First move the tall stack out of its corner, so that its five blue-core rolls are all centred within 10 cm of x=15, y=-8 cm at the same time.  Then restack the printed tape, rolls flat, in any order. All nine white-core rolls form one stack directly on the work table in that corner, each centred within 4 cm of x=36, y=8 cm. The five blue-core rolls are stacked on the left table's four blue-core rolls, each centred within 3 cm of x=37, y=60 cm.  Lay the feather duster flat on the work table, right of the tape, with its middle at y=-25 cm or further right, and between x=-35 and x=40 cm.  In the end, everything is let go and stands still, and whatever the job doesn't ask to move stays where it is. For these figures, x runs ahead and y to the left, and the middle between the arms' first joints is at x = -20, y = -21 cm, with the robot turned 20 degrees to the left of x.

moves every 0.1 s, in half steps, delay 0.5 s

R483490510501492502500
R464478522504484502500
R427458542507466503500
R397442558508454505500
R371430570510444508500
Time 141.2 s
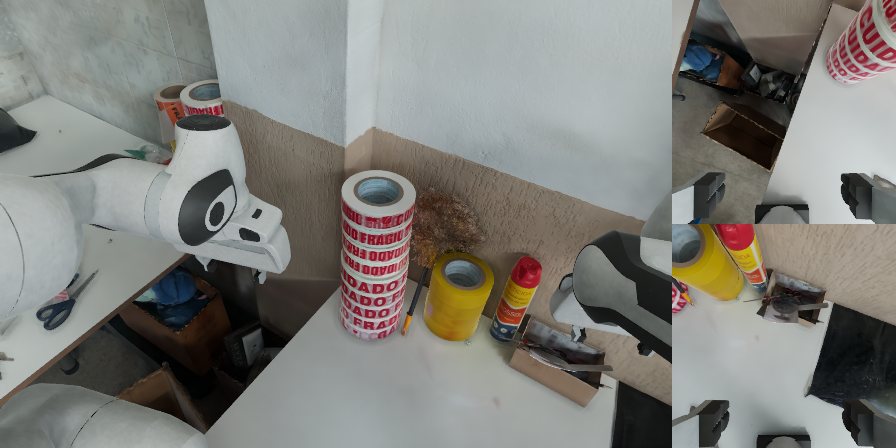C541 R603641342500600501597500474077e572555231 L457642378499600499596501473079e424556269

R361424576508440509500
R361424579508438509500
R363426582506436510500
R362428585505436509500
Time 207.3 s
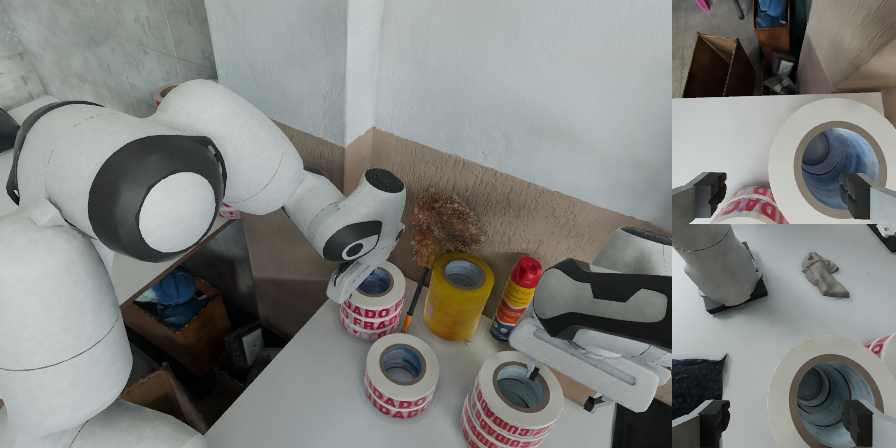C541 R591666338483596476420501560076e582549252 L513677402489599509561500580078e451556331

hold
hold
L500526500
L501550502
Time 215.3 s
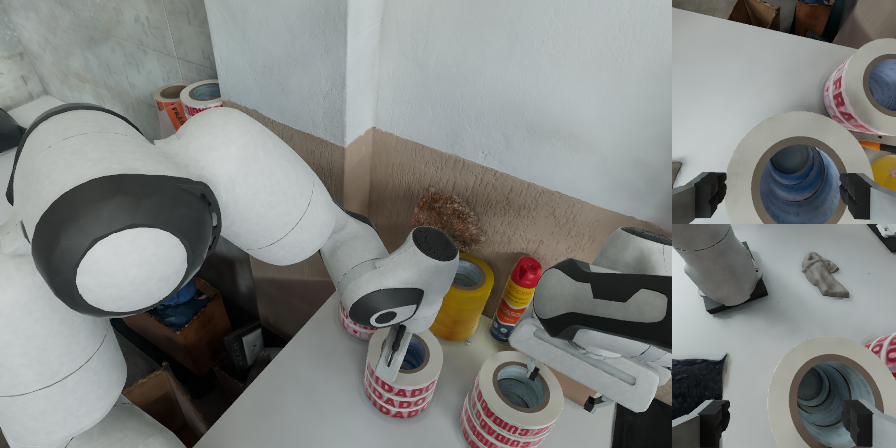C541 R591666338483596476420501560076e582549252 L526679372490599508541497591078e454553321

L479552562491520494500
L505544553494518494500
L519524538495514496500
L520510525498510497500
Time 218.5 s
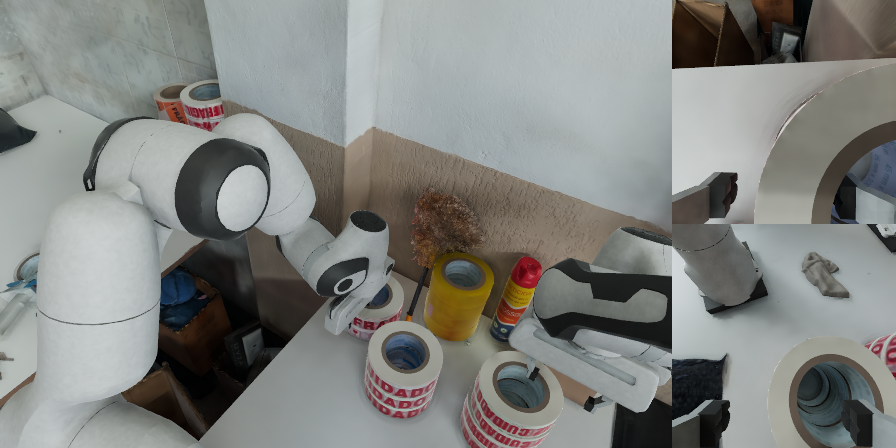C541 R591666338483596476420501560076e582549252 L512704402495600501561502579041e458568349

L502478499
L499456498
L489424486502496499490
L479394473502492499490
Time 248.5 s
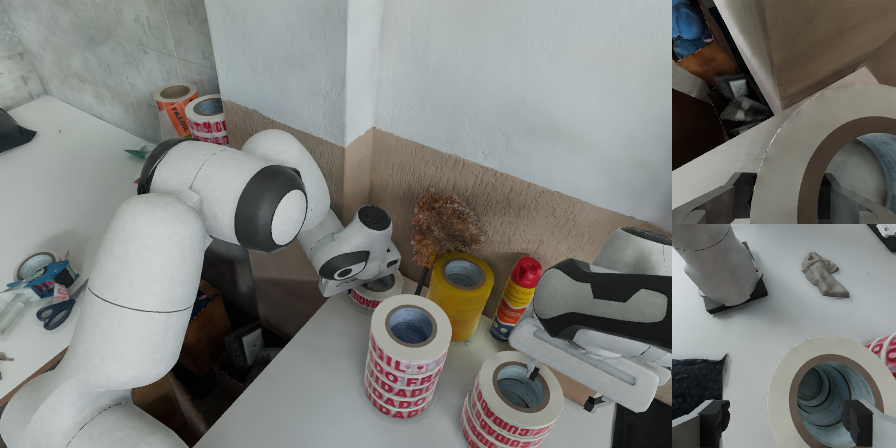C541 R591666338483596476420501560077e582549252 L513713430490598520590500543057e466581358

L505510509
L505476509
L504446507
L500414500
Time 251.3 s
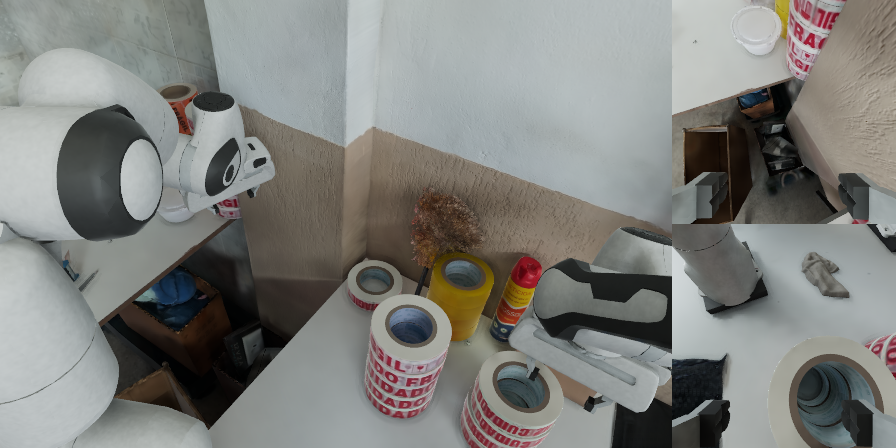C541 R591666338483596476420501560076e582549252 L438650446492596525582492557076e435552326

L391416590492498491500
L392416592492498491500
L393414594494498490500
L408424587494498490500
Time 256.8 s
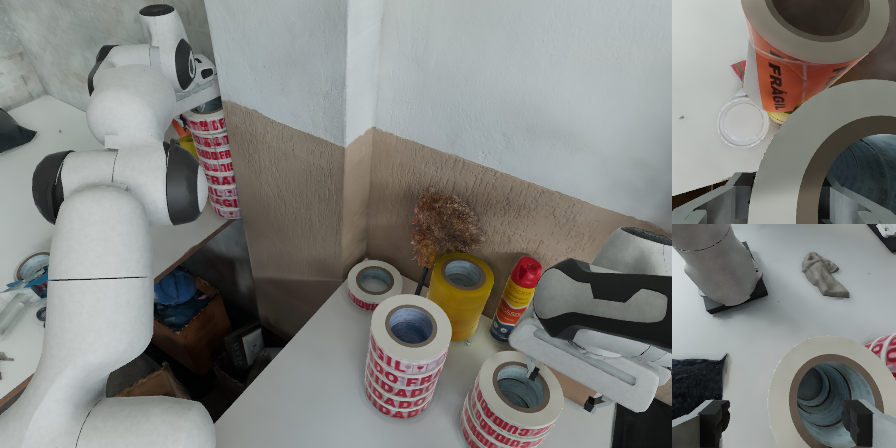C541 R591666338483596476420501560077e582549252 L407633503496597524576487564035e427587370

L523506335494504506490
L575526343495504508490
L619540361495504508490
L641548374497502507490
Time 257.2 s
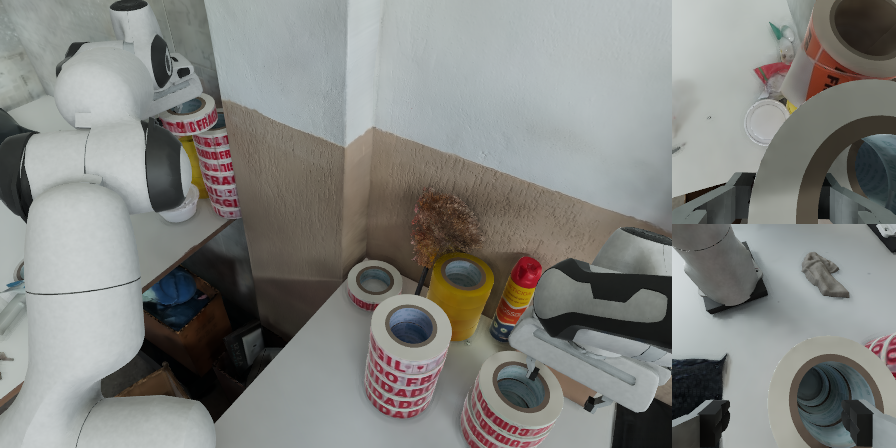C541 R591666338483596476420501560077e582549252 L392629485494597522575490565035e426573358

L645550385499500506490
L641548390500500507490
L634544394500498507490
L630542399502498508490
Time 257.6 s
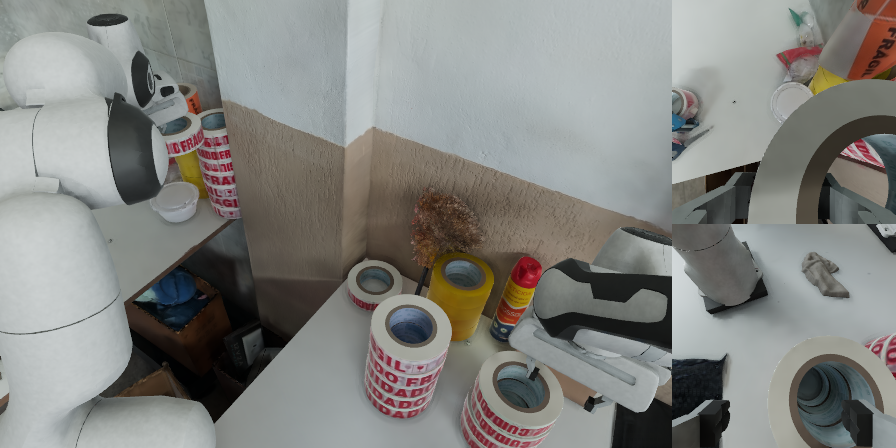C541 R591666338483596476420501560077e582549252 L397634467492598519576493564035e428561344

L626540404502498508490
L625540406504498507490
L625540409503498505490
L625542413505498504490
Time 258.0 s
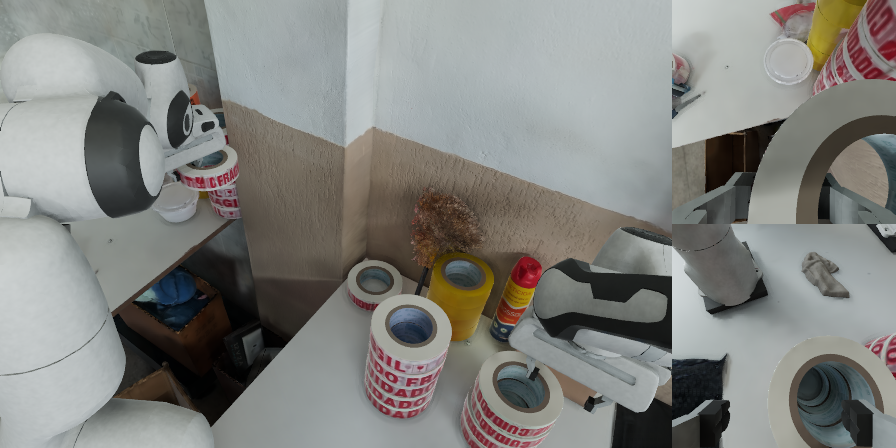C541 R591666338483596476420501560077e582549252 L420647451491598516577497563035e433555333

L623542417505498504490
L622544420506498506490
L623544422506498506490
L624546423505496504490
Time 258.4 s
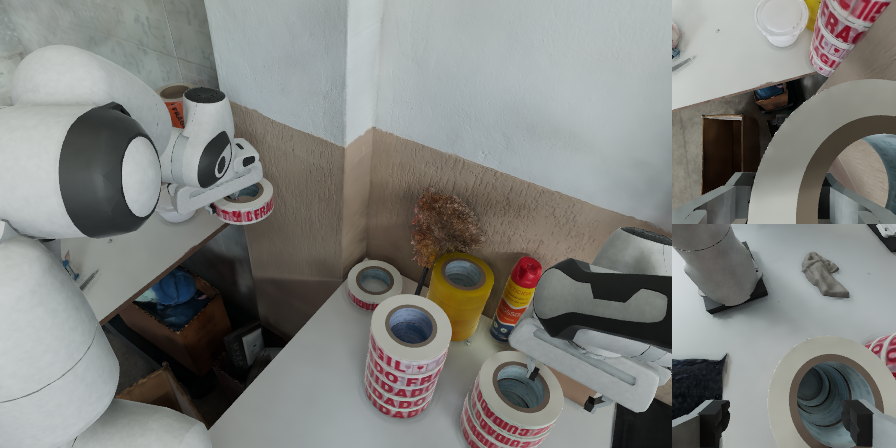C541 R591666338483596476420501560077e582549252 L441657436490598515577499563035e436552325

L626546427507496503490
L627548431507498503490
L633554449507498503490
L638562464505498504490
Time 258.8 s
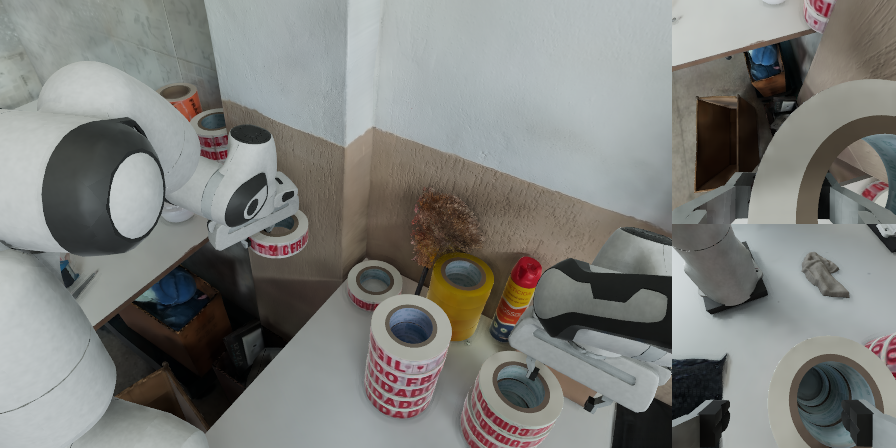C541 R591666338483596476420501560077e582549252 L461669421489598514577500563035e439551322

L636560510
L630558551
L620548603
L610544637506496501490
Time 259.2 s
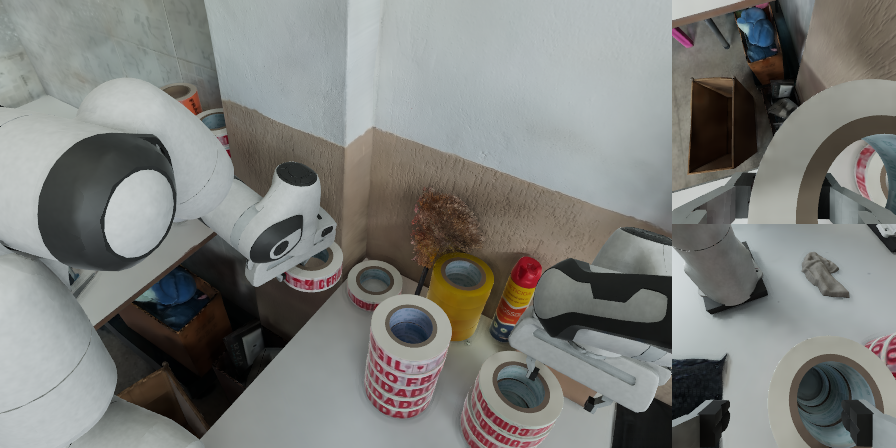C541 R591666338483596476420501560077e582549252 L483679404488598514577500563035e444552324

L599548650506496501490
L592554650505496504490
L571560623504498507490
L556564599502498508490
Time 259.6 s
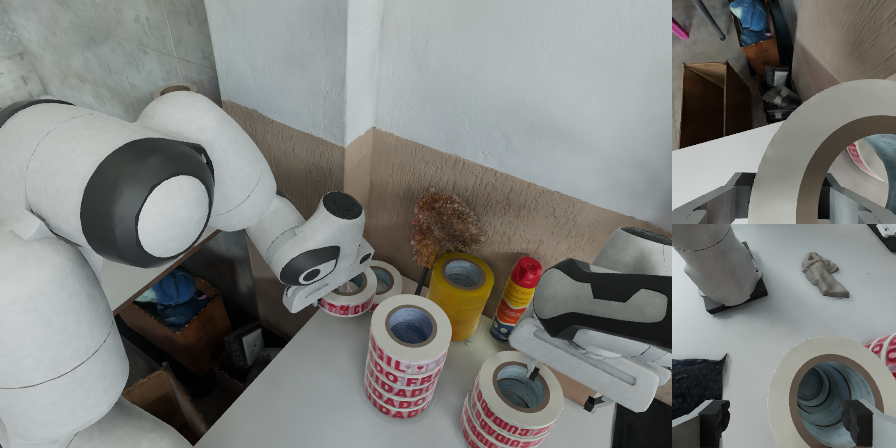C541 R591666338483596476420501560077e582549252 L498686402488598514578501563035e451556331

L538552573502498508490
L526538557502498508490
L518516548505498509490
L515500543507498507490
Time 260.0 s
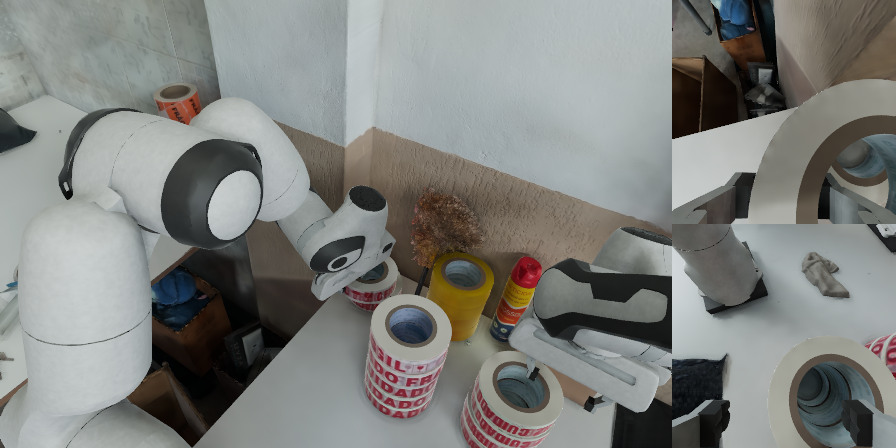C541 R591666338483596476420501560077e582549252 L511695419490598515577498564035e459566345

L512490539507498507490
L511486538506498506490
L510486536506498506490
L508488535506496506490
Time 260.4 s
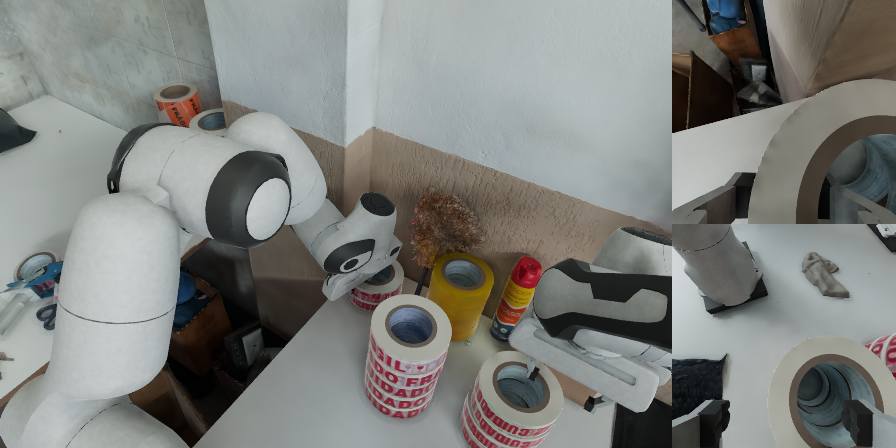C541 R591666338483596476420501560077e582549252 L513703422489599513577500563035e463572351

L508490532506496506490
L509492525
L508496516
L506498506
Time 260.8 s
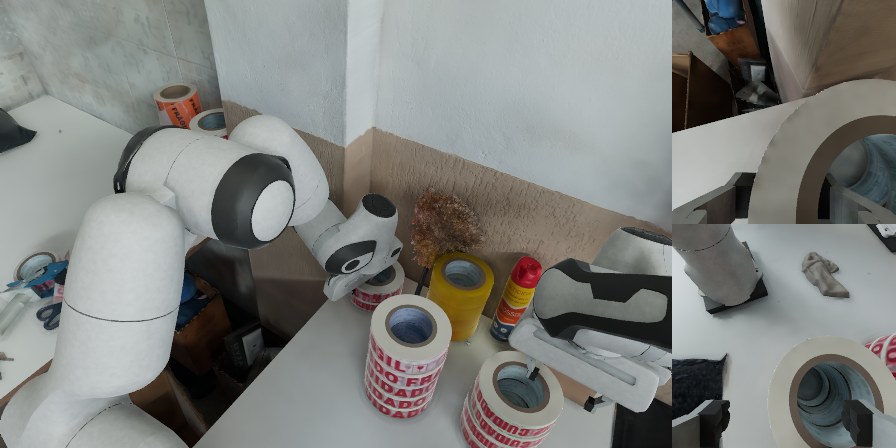C541 R591666338483596476420501560077e582549252 L514703423489598514577500563035e464574352

hold
hold
L496500498
L496498498
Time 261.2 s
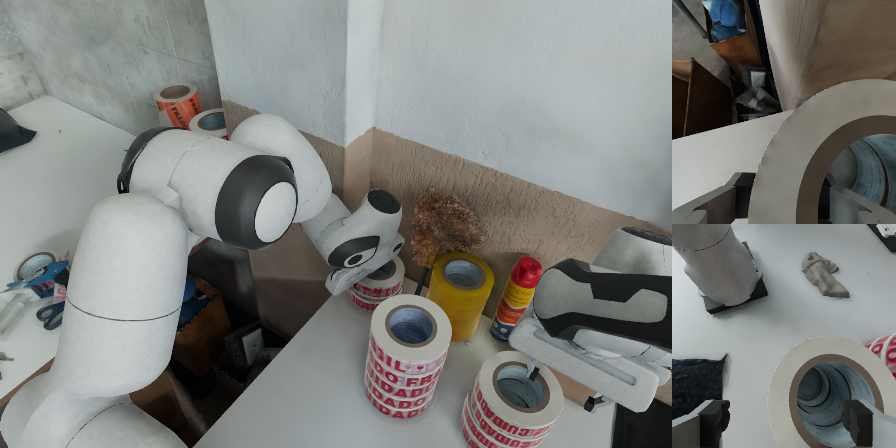C541 R591666338483596476420501560077e582549252 L515701427486598516576500565035e464574352

hold
hold
hold
hold
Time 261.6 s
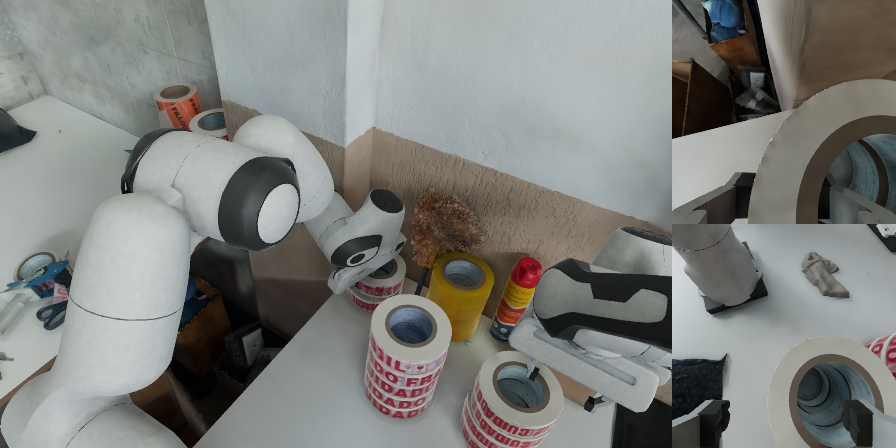C541 R591666338483596476420501560077e582549252 L515702427486598516576500565035e465575353

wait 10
L499508503
L497520507
L497528507
L500536507
L502534508501502497540
L505528509501500497540
L505524509501500497540
L504524507499500498522
L502524508
L502524508
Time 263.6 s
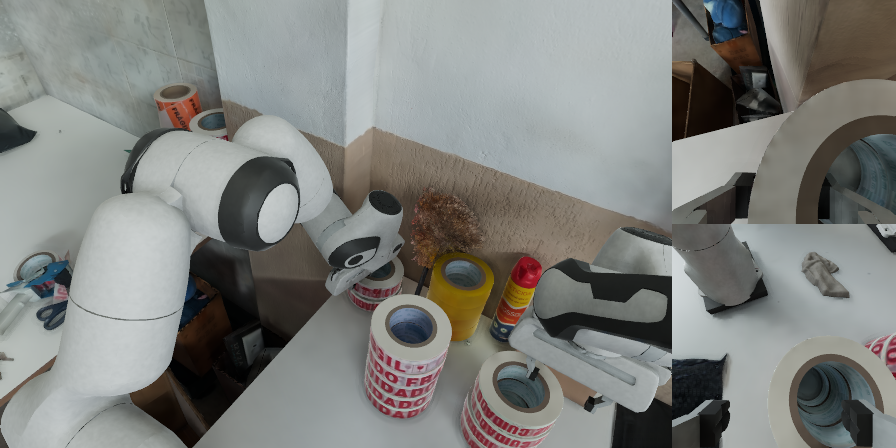C541 R591666338483596476420501560077e582549252 L514703427486598516576501564035e465575353

L502524508
L504522507
L504490507
L504458507
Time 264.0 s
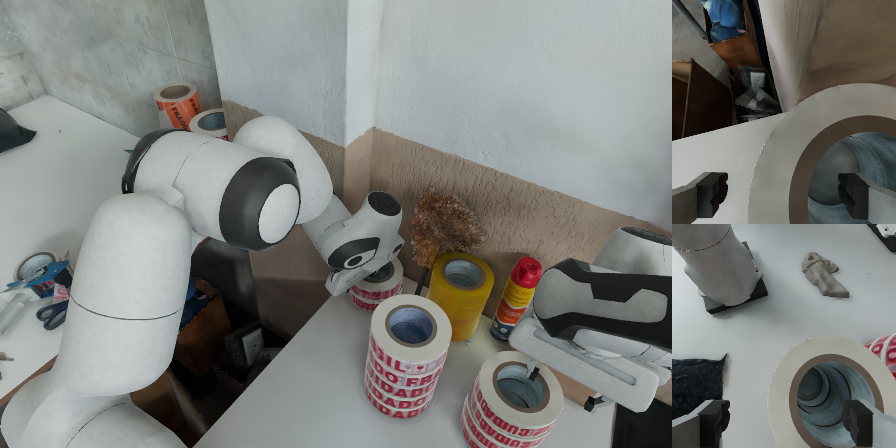C541 R591666338483596476420501560077e582549252 L514703427486598516577500564076e465575353

L501420502
L494392494
L466394464
L441408435
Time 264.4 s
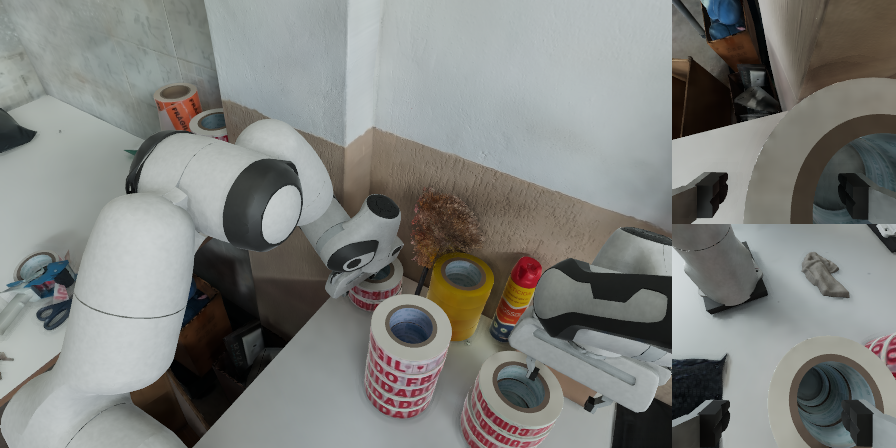C541 R591666338483596476420501560077e582549252 L514706427486598516577500564076e465576354

L403428395
L374442368494500501500
L352436378
L337426396
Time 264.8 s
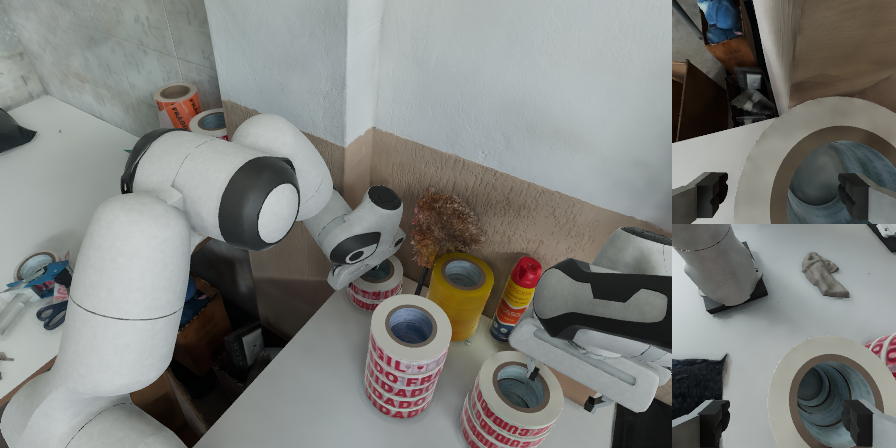C541 R591666338483596476420501560077e582549252 L515697430488597519576497564076e463573351

L332410448
L334398490500502496500
L345394527
L357398546
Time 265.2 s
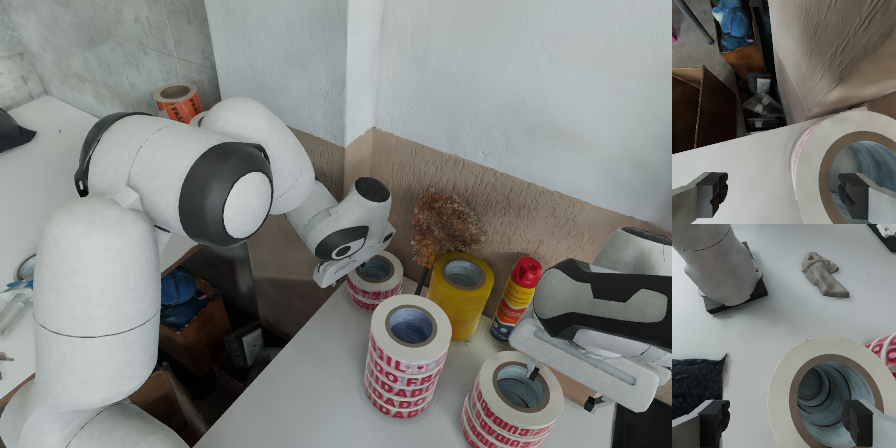C541 R591666338483596476420501560077e582549252 L503690419486598517576499565076e456563342

L364404553
L370408556496502498500
L376408562
L378410568494502499500
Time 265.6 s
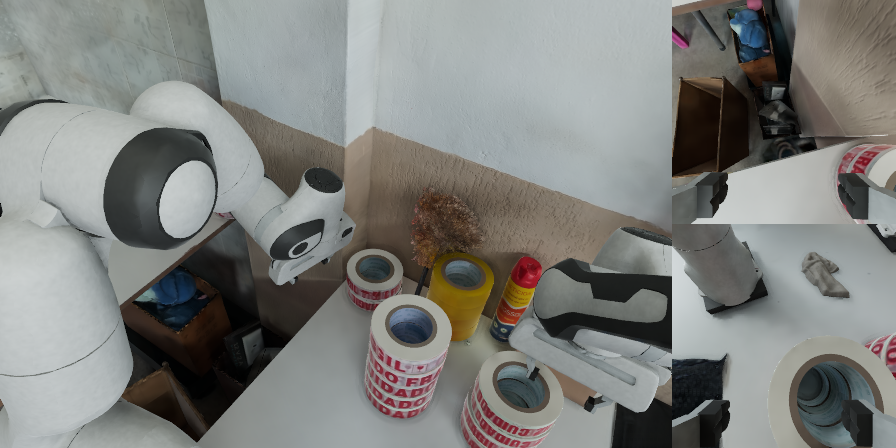C541 R591666338483596476420501560077e582549252 L479678419487598518576498565076e446555331

L380410572494504499500
L381412573493504497500
L383416577493504497500
L383420581492502498500
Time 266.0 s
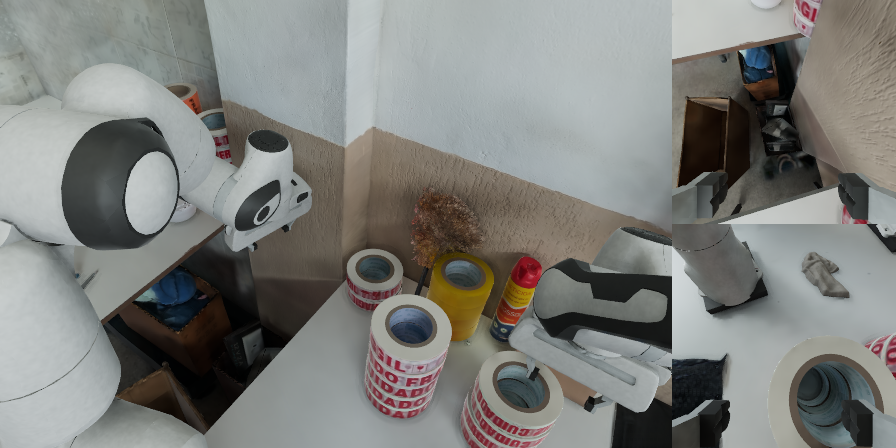C541 R591666338483596476420501560077e582549252 L456663433489597521576495565076e439552326

L385426587491502496500
L387430591491504496500
L387432595492504495500
L386430596492504495500
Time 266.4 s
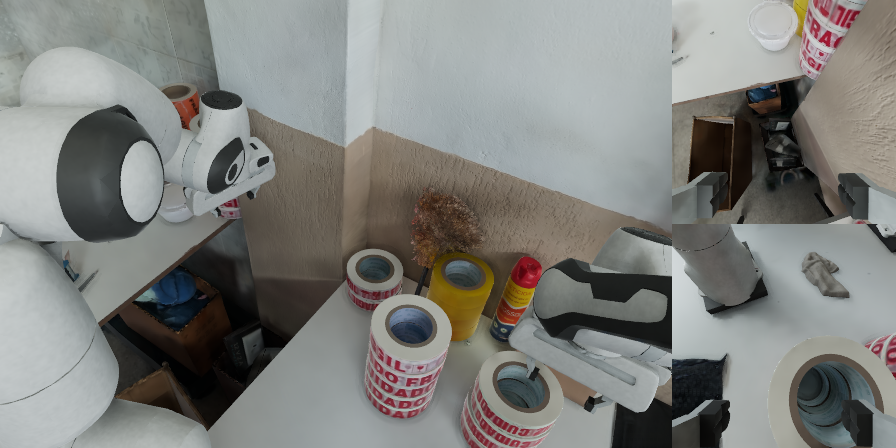C541 R591666338483596476420501560077e582549252 L436649446489597522576494565076e435553327

L387430598491504494500
L386428601493504493500
L394430598493504493500
L402434596493504493500
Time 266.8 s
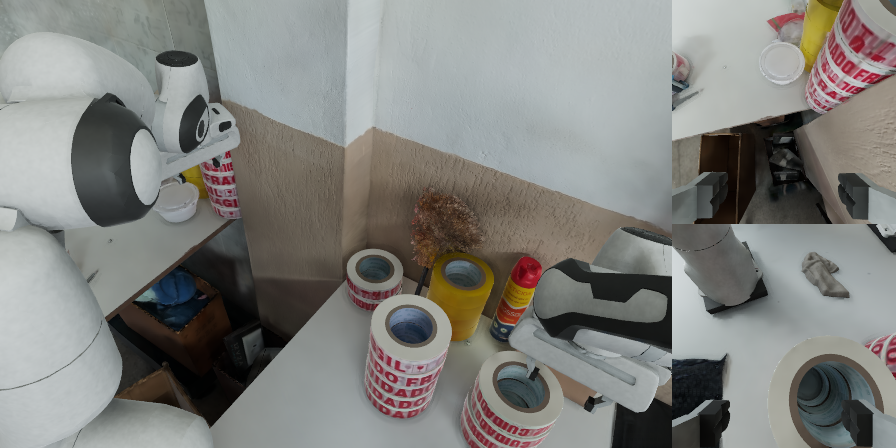C541 R591666338483596476420501560077e582549252 L416637459488597522576495565076e432555334

L434450588493504493500
L460464581496506493500
L498480577496506493500
L522490573496506493500
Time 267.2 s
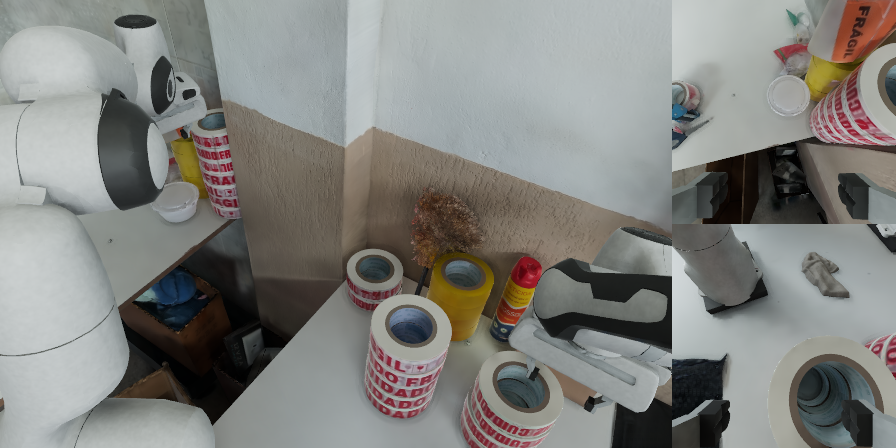C541 R591666338483596476420501560077e582549252 L399627471488597522575494566076e429561343

L548502574496506493500
L564508578496504493500
L576530578496502493500
L580550577496500493500
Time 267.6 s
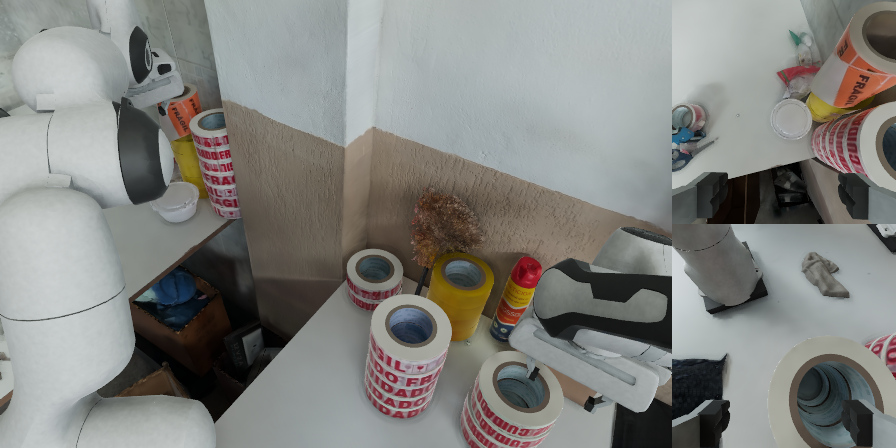C541 R591666338483596476420501560077e582549252 L390621483488597521575495566076e426570356

L568558564496500493500
L550556551496498493500
L528532530498498492500
L513506513498498492500
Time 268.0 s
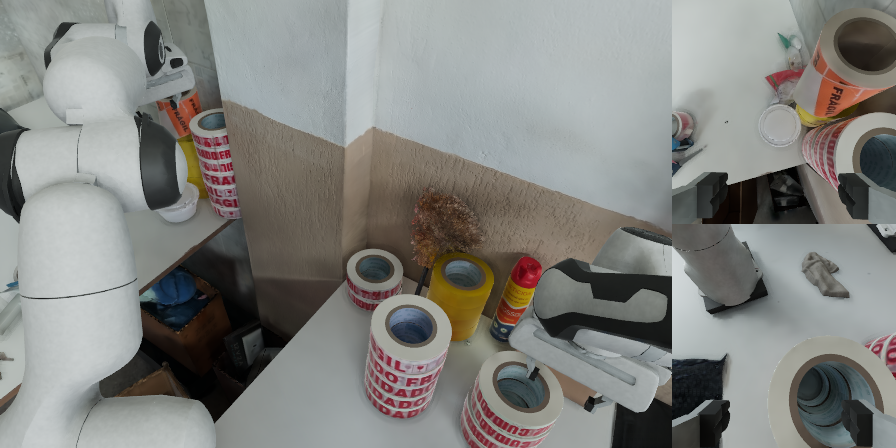C541 R591666338483596476420501560077e582549252 L398625494489597521577495564076e427580365

L507486503498498492500
L504476495499498491500
L505478492498498492500
L504482491496498490500
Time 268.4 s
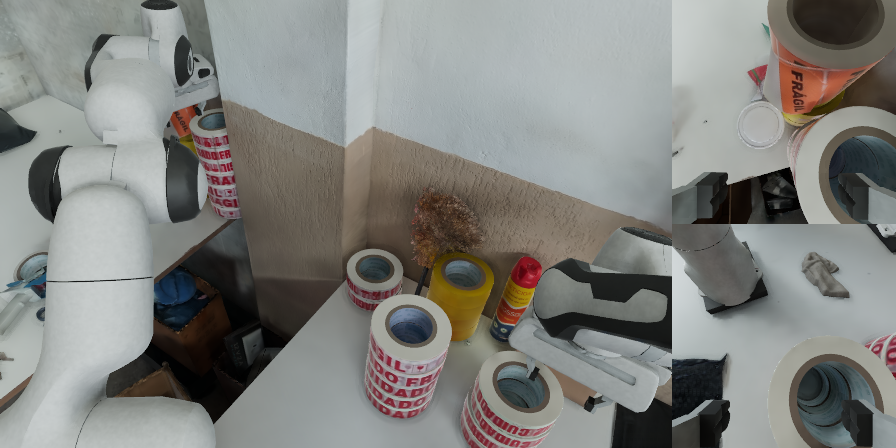C541 R591666338483596476420501560077e582549252 L405635502488597520577496563076e428589372

L504486491498498492500
L502492496
L503498498
L503502498
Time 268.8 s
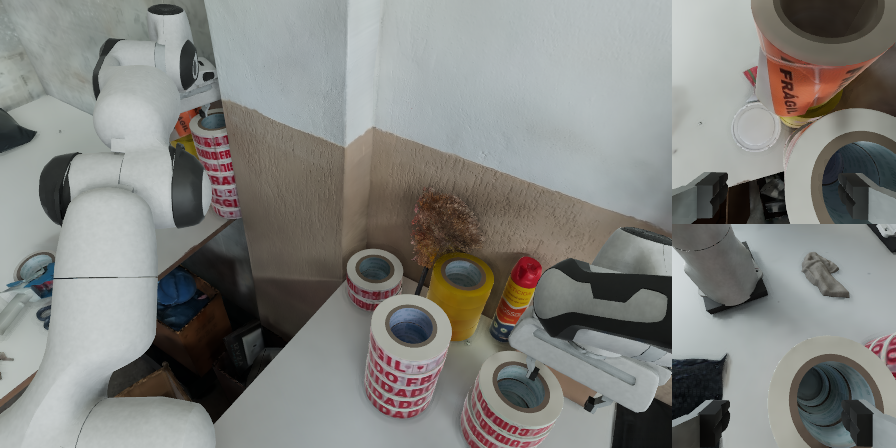C541 R591666338483596476420501560077e582549252 L405634503489597520577495564076e428592374

L503502498
hold
hold
hold
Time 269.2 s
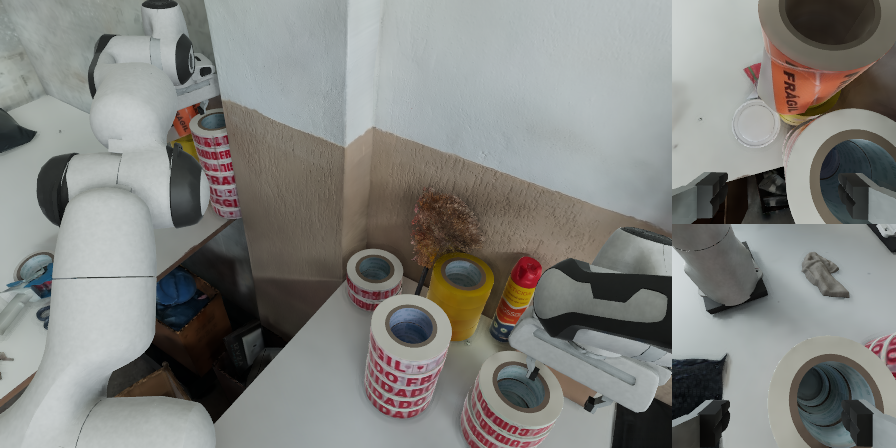C541 R591666338483596476420501560077e582549252 L405633502491598519576494564076e427593373

hold
L510518501500500493500
L519534505501502486500
L521554508502502487500
L518568510502502492500
L513566513
L510558513
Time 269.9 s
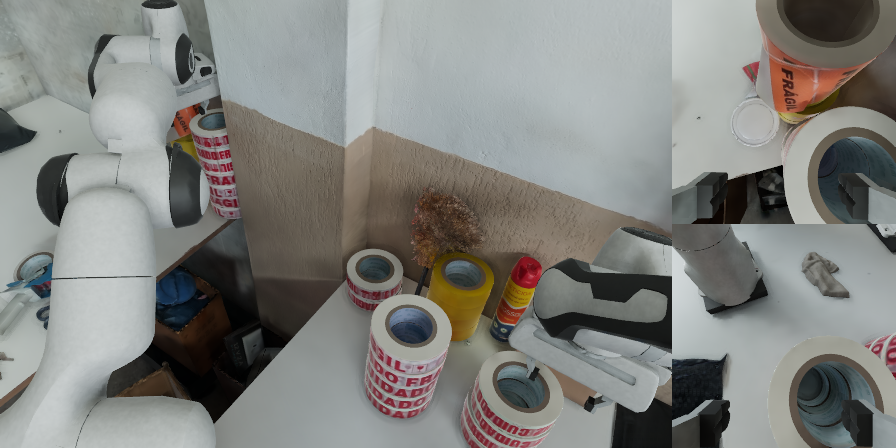C541 R591666338483596476420501560077e582549252 L406633502492598519576493564076e427593374

L507542512
L505530511
L504516510506500501460
L502508508506500501460
